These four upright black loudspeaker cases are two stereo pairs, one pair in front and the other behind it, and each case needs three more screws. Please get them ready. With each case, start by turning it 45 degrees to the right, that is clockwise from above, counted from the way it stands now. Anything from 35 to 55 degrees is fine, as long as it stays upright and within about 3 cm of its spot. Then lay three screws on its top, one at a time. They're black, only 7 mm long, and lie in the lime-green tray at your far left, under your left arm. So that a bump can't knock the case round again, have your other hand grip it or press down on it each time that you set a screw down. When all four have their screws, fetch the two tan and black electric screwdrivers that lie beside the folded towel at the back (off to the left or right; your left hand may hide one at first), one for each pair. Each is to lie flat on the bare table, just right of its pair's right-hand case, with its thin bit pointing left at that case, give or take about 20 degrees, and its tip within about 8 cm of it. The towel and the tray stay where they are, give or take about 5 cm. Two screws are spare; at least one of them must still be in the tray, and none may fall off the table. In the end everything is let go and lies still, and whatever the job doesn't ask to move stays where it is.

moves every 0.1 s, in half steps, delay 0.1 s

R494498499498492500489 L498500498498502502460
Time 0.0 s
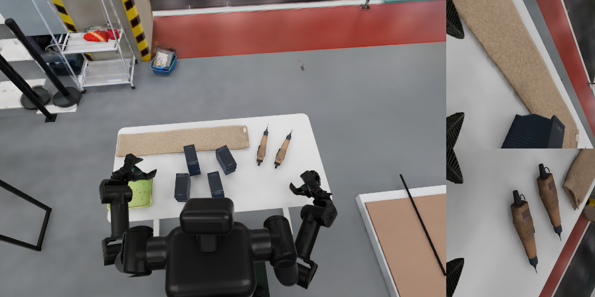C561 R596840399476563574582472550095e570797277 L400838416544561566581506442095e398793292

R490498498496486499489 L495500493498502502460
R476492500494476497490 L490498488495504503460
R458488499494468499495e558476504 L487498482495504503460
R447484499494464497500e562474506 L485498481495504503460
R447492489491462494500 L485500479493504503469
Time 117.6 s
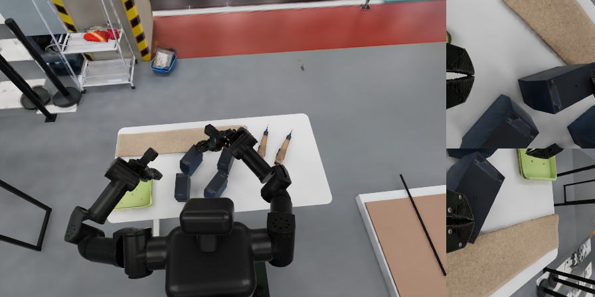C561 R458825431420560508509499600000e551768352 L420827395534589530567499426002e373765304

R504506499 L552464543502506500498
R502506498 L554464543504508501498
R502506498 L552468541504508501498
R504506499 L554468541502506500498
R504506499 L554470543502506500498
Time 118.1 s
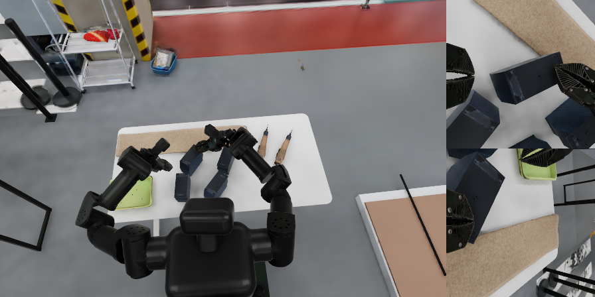C561 R458825431420560508509499600000e551768352 L433821404535590527563499422002e380765318

R502506498 L556472544504506499498
R502506498 L554478541502506498498
R504506499 L554482539502506500498
R504506499 L532484528
R502506498 L527494523502502500498
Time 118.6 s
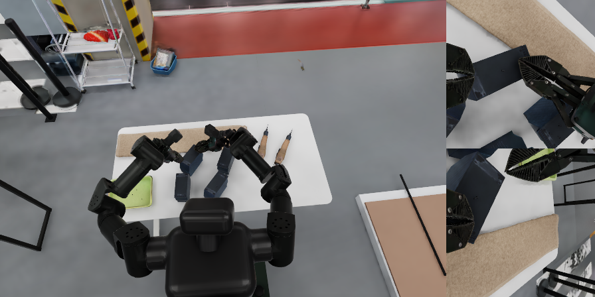C561 R458825431420560508509499600000e551768352 L447817413537589526559500419002e388763330

R502506498 L524504524502502500498
R504506499 L533504524502504498498e516488523
R504506499 L517500517e508486515
R502506498 L504502511
R502506498 L503510509500502500498
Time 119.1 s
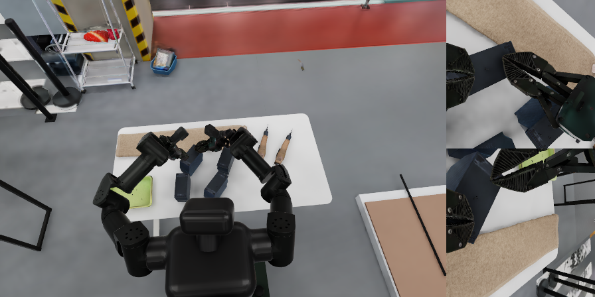C561 R458825431420560508509499600000e551768352 L451819416537589526557500418002e392762333

R504506499 L503514507
R504506499 L503510507
R502506498 L503506507
R504506499 L499508504
R504506499 L499510506
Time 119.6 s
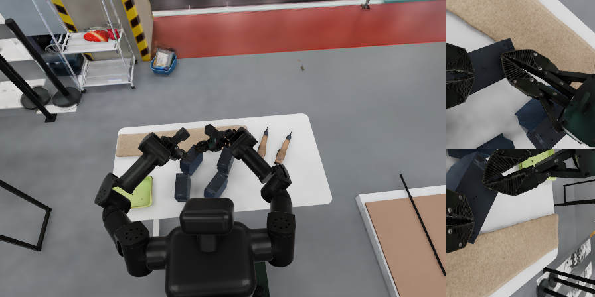C561 R458825431420560508509499600000e551768352 L452822417538589525557499418002e393763334

R502506498 L497508506
R502506498 L499502504
R504506499 L497498504
R504506499 L497498504
R502506498 L497498504
R502506498 L497498504
R504506499 L497498504
R504506499
R502506498
R502506498 L500498502502500500515
R504506499 L500496500502500500515
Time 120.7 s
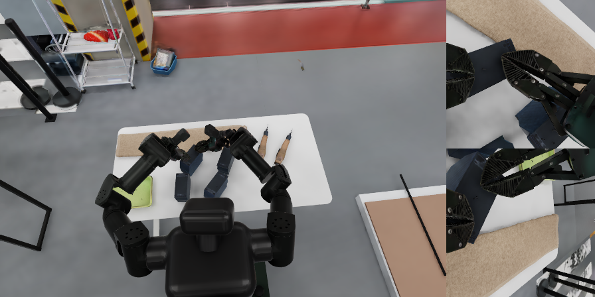C561 R458825431420560508509499600000e551768352 L452824417537589526557500418004e393763333

R504506499 L496482497500502500512
R502506498 L492468499500502500505
R502506498 L473472491
R504506499 L455484480
R504506499 L437498473500502500500
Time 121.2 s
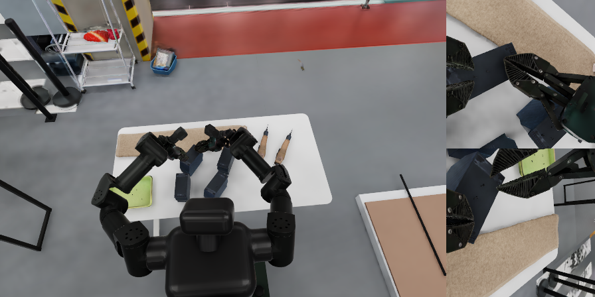C561 R458825431420560508509499600000e551768352 L447819416538589526556500417016e388760331

R502506498 L438502471
R502506498 L436508471
R504506499 L438508471498502500500
R504506499 L438510471498504500500
R502506498 L438510471
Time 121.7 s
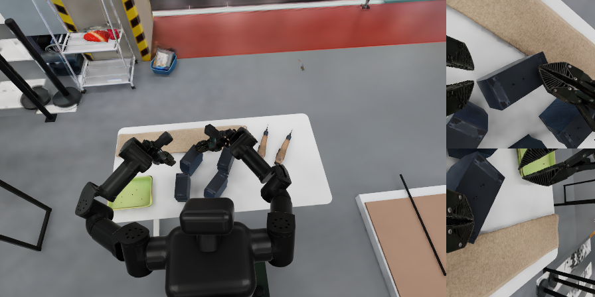C561 R458825431420560508509499600000e551768352 L429820409538589525554500416016e376757319

R502506498 L438512471
R504506499 L438512471500502500500
R504506499 L438514471500504500500
R502506498 L436516469
R502506498 L436516469
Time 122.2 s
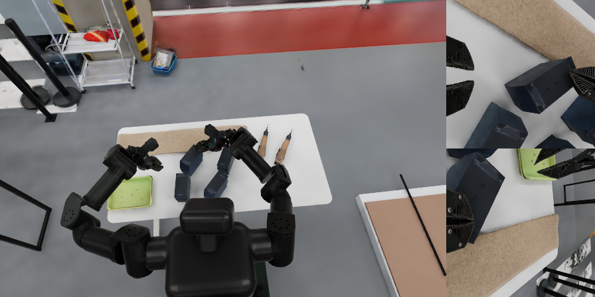C561 R458825431420560508509499600000e551768352 L415823403539589524552501414016e369753309

R504506499 L436516471498502500500
R504506499 L438518471
R502506498 L436518471498502500500
R502506498 L438518471
R504506499 L436520473498502502500
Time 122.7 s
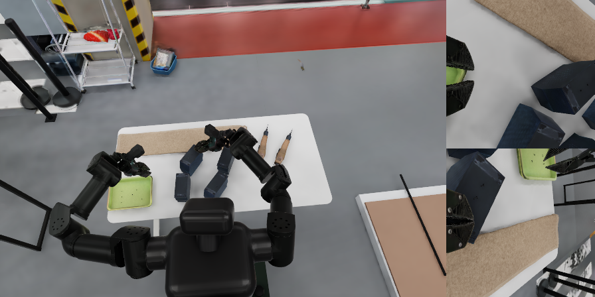C561 R458825431420560508509499600000e551768352 L397827396540589523549500413016e364749300

R504506499 L438520471
R502506498 L436522471
R502506498 L438524470498502500500
R504506499 L440524470
R504506499 L438526471
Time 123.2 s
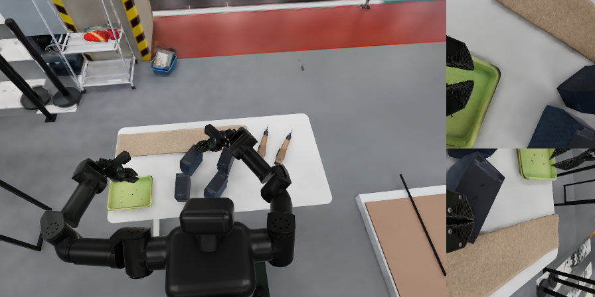C561 R458825431420560508509499600000e551768352 L383832390540589522547500412016e362746295

R502506498 L438528471498502500500
R502506498 L440530472
R504506499 L440532472
R504506499 L444534472500502500500
R502506498 L447536475
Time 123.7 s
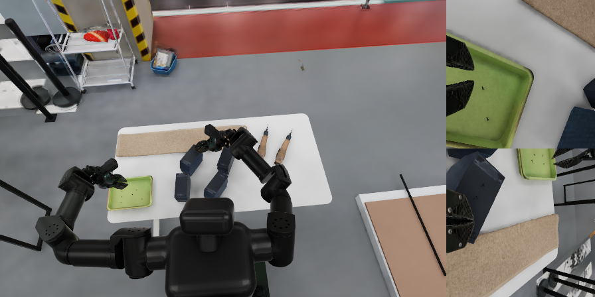C561 R458825431420560508509499600000e551768352 L366839384541589522546501411016e362747294

R502506498 L470526483
R504506499 L482528489
R504506499 L483530491498502500500
R502506498 L482532489
R502506498 L490518496
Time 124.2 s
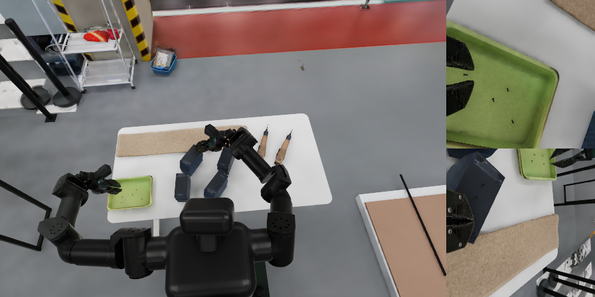C561 R458825431420560508509499600000e551768352 L360846381540589520545500411016e364751295

R504506499 L496518497
R504506499 L502520500
R502506498 L504520499
R502506498 L504516501
R504506499 L502514500
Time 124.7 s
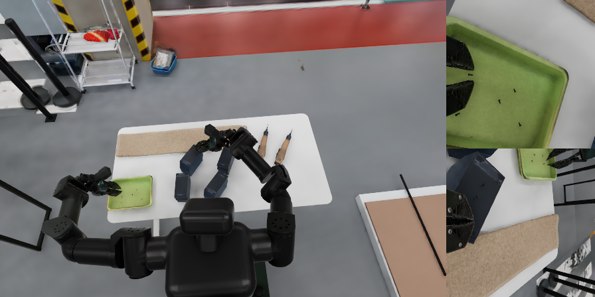C561 R458825431420560508509499600000e551768352 L359850380540589520545500411016e365754297

R504506499 L502514500
R502506498 L502514502
R502506498 L504512503
R504506499 L506506503
R504506499 L504502503
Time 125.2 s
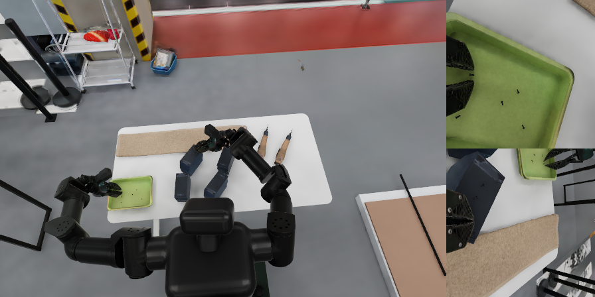C561 R458825431420560508509499600000e551768352 L359852380541589520545500411016e366756298

R502506498 L504502501
R504506499 L504502501
R504506499
R502506498
R502506498
R504506499
R504506499 L502502500500502500484
R502506498 L502502500500502500483
R502506498 L498502498500500500490
R504506499 L498502498
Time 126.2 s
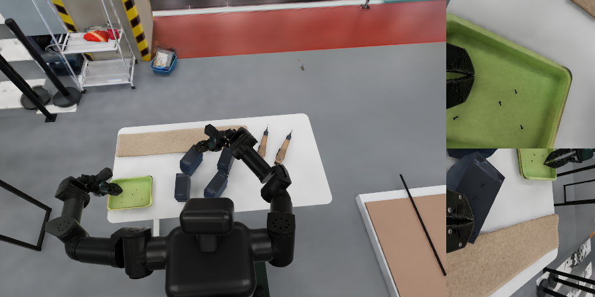C561 R458825431420560508509499600000e551768352 L359852381541589520544500410002e366755298

R504506499 L498502498
R502506498 L496502497
R502506498 L496502497
R504506499 L498502498
R504506499 L498502498
R502506498 L496502497
R502506498 L496502497
R504506499 L498502498
R504506499 L498502498
R502506498 L496502497
R502506498 L500484498
R504506499 L504466499
R504506499 L519458509
R502506498 L534458518502502500498
R502506498 L551462521
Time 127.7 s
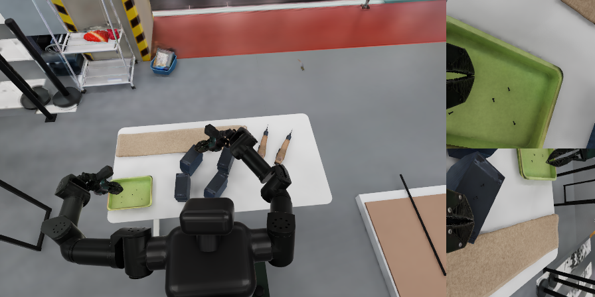C561 R458825431420560508509499600000e551768352 L366846382541589519544499410002e364751296

R504506499 L553462523502502500498
R504506499 L555462525
R502506498 L555462525502504500498
R502506498 L555464525
R504506499 L554466527
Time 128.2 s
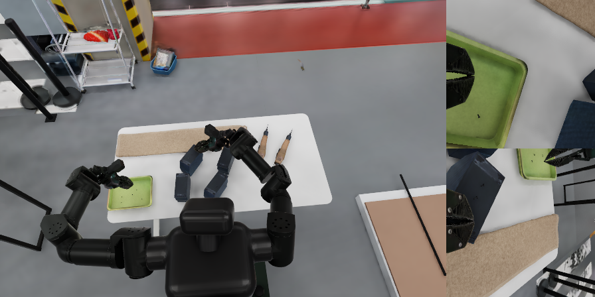C561 R458825431420560508509499600000e551768352 L379840387541589518542499409002e363749296

R504506499 L556468528502504500498
R502506498 L560468528
R502506498 L561468526
R504506499 L561470526502504498498
R504506499 L560470528
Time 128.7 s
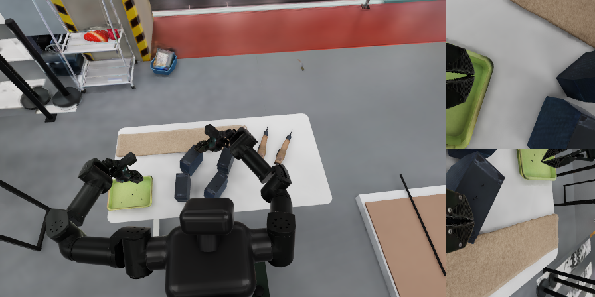C561 R458825431420560508509499600000e551768352 L394833392542589518540499409002e364750299

R502506498 L561472526
R502506498 L563472525502504500498
R504506499 L563472525e518524527
R504506499 L563472525e519524530
R502506498 L564474527500504498498
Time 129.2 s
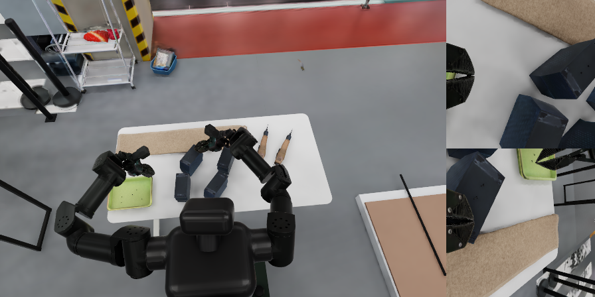C561 R458825431420560508509499600000e551768352 L410828398541589517539500408002e368754306

R502506498 L563474527
R504506499 L563474527
R504506499 L563476525502504498498
R502506498 L563476525
R502506498 L563478525
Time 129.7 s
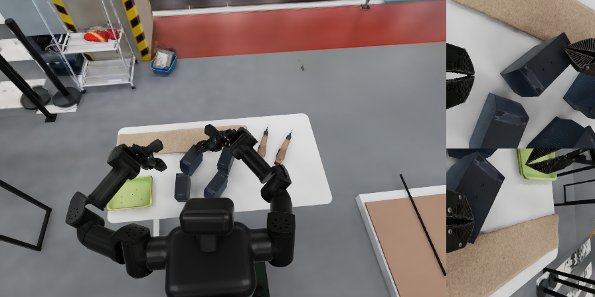C561 R458825431420560508509499600000e551768352 L426823404542589516537500407002e374758315

R504506499 L563478525500504500498
R504506499 L563478525
R502506498 L559480526502504500498
R502506498 L536488516
R504506499 L528492513
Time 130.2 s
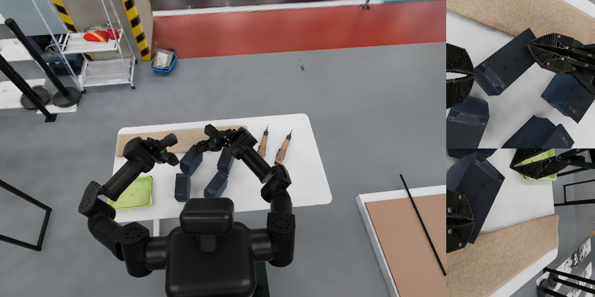C561 R458825431420560508509499600000e551768352 L442820409542589516534500406002e382759325

R504506499 L528494515
R502506498 L534492514
R502506498 L520494511
R504506499 L513500510
R504506499 L509506510500500500498
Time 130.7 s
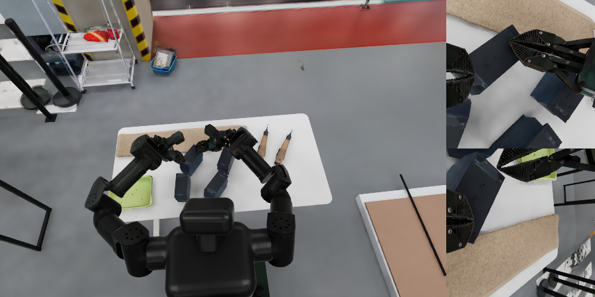C561 R458825431420560508509499600000e551768352 L448819411542589515534500406002e386760329

R502506498 L507508507
R502506498 L507508507
R504506499 L503504505
R504506499 L500506502
R502506498 L497510504
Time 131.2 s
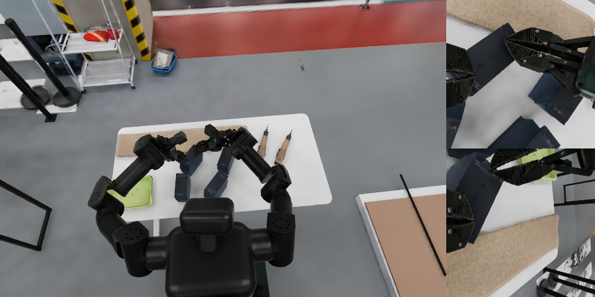C561 R458825431420560508509499600000e551768352 L450821412543589515534500406002e387761330

R502506498 L496510501
R504506499 L496504501
R504506499 L495500503
R502506498 L495498503
R502506498 L498498502
R504506499 L498498502
R504506499 L497498504
R504506499 L498498502
R502506498
R502506498
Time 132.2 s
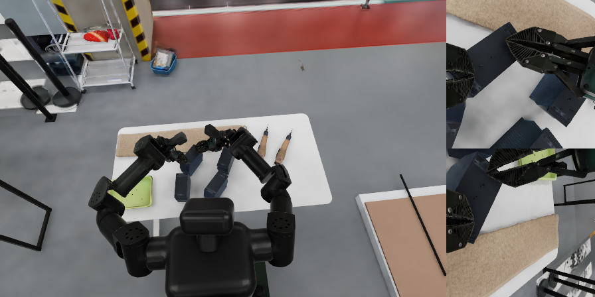C561 R458825431420560508509499600000e551768352 L450823412543589515533500406003e388761330

R504506499 L498498500500502498515
R504506499 L498498500500502500515
R504506499 L498492500498500500512
R502506498 L500484500500500500505
R502506498 L502476500
R504506499 L502474498
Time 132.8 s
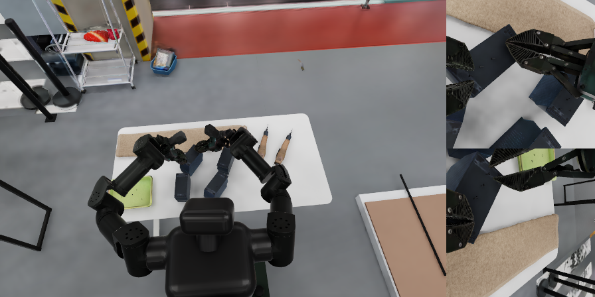C561 R458825431420560508509499600000e552768352 L449820412542589515534500406016e387761330

R504506499 L500482500
R502500498 L500488500
R502494498e511488506 L502488498
R504490499e515486507 L502490500
R509486506 L500496500
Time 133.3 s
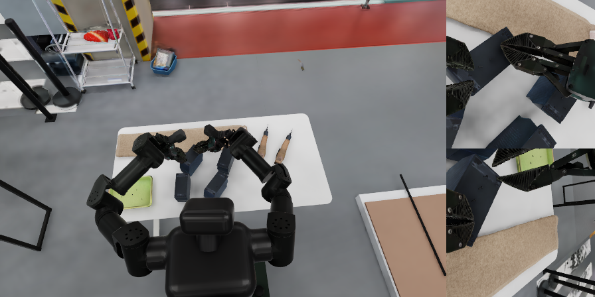C561 R457825429420560507509501600000e552768353 L449817412542589516534500406016e387759330

R507480507
R505476509
R505482509
R505486509
R505488509
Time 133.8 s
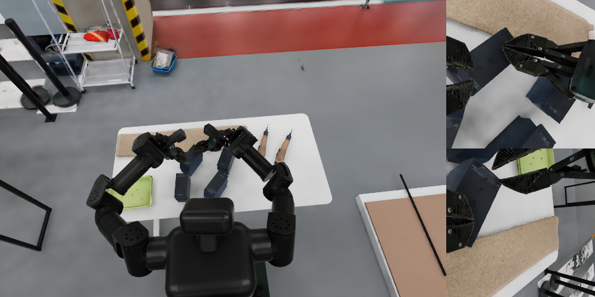C561 R457823429421561507509501600000e553767353 L449817412543589515533500406016e387759331

R507490509
R507490509
R503490507
R499492504
R501496504
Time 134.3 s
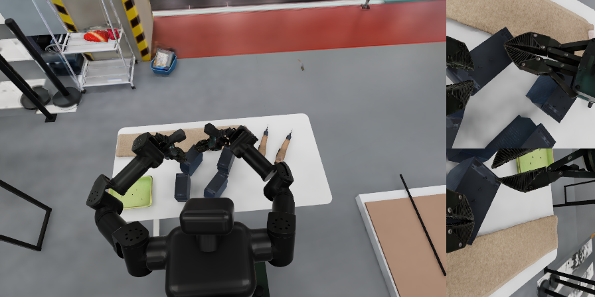C561 R458822430421560508509500600000e554766353 L449817412543589515533500406016e387759330

hold
hold
hold
hold
R500488498 L500500498501496494540
R500476498 L501500496504492488540
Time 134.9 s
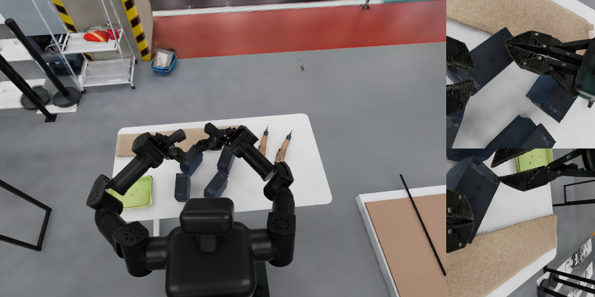C561 R458821430421560508510500600000e555766353 L449817412544588516534500406026e386761328

R506472487 L500500490507484483540
R512476474 L501500482510480479540
R518488464 L498504477512478476528
R517494458 L496504475512476474517
R517498458 L495506471512474476506
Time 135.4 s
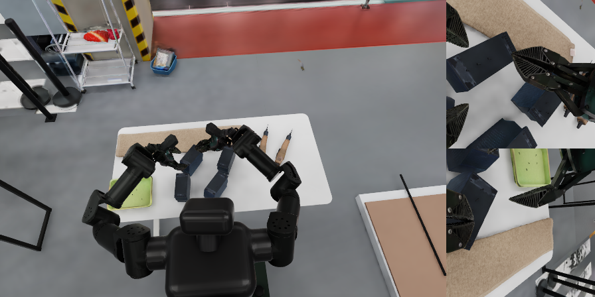C561 R462815423421560508510499600000e564767350 L449816409557574536553501415083e383772311

R519498459 L497506471514474478500
R519498457 L497506469514474478500
R519498459 L499506467514474478500
R519500457 L499508467513472482500
R519502457 L499508467513470484500
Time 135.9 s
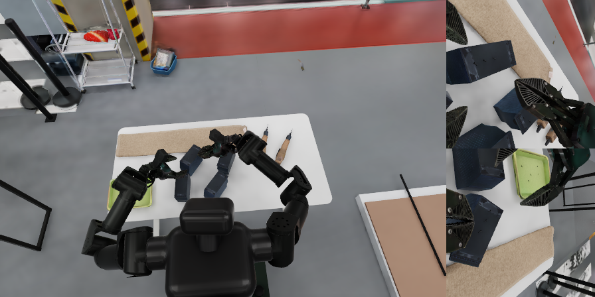C561 R466813414420560508510499600000e573769346 L448816403557559557571501429083e385783289

R519502457 L502506466512468486500
R519500459 L500508462510466487500
R519500459 L498508461507464493500
R519502457 L496508461503464496500
R519502457e526514468 L500506462500464498500e578526434
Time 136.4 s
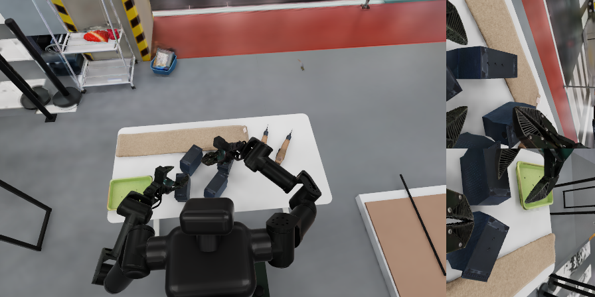C561 R471812404420560508509499600000e582770340 L447817395539549578589501455083e399792267

R519502457e526514468 L498506463496464499500e584524447
R519502459 L504506462492466499500
R521504459 L502502466490466500500
R512504474 L505500481494480499500
R510504475 L506498487494484499500
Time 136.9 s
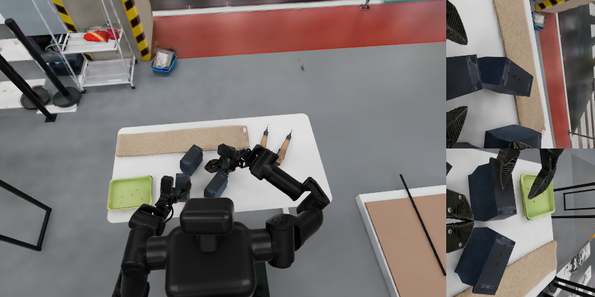C561 R475812395420560508509500600000e588771333 L446819387516554583598500482083e416797258

R510502475 L495504483491478503500e536510506
R512504474 L505498485494480499500e531508507
R510504477 L504502488494486499500
R509504481 L505504495494490499500
R507504485 L502502498494490499500
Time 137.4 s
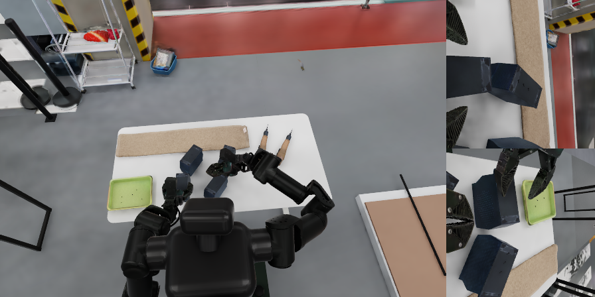C561 R478811389420560508509499600000e592771330 L445822383501561579600500498083e423799259

R506504489 L500500498496492499500e502504511
R506504489 L502502500e477498502
R506504489 L496512501
R504504490 L498512502
R501504494 L500506498
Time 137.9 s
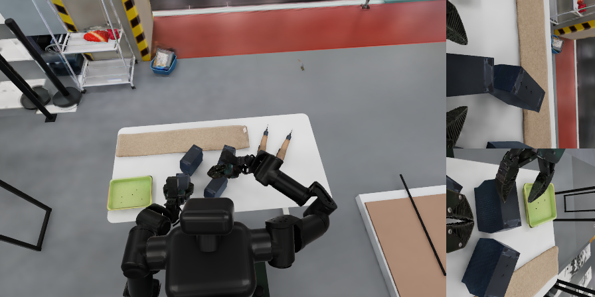C561 R479811387420560508509499600000e593771328 L445823383500562579600500501083e423799260

R500504498 Le484498499
R500504498 Le484498499
hold
hold
hold
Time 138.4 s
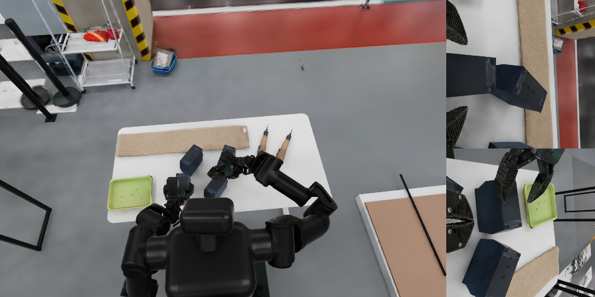C561 R479812387421560508510500600000e593771328 L445823383500562579600500501083e422799260

hold
hold
hold
hold
L500514502
L500524502
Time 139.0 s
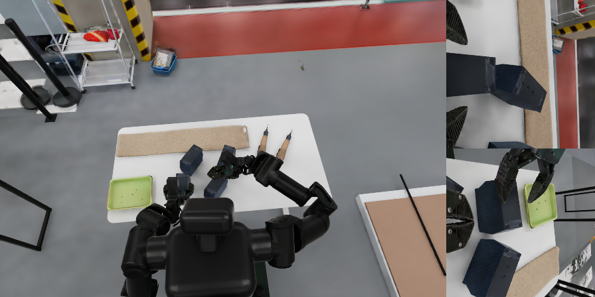C561 R479812387421560508510500600000e593771328 L445823384499561579600500501083e421799260

L499530496
L501518496e470492495
L501516496e468492499
L500516500
L500518498
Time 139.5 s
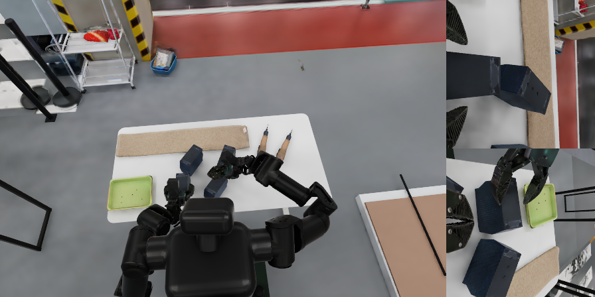C561 R479812387421560508510500600000e593771328 L445828383499561579600500501083e416797259

L500518498
L501518496
L501514496e480494499
L501510496e482494501
L500504500
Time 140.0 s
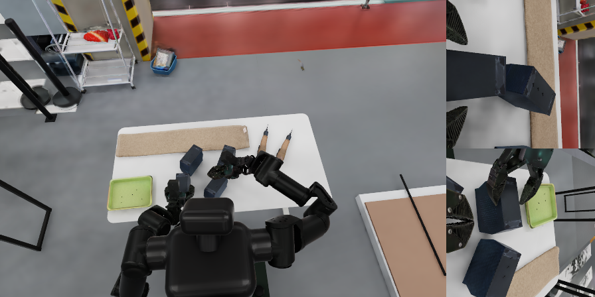C561 R479812387421560508510500600000e593771328 L445831383499562579600500501083e413797258

hold
hold
hold
hold
L500502498500500500460
L500500498500500500460
